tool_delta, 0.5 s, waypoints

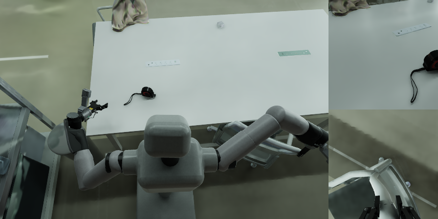R 835 1106 312, 23 97 -6, -82 17 -54, 25. L -403 1097 646, 29 57 77, 94 -1 -35, 70. Camera 1243, 1 88 48, 100 -2 0

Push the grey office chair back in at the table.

R453420507509503477499
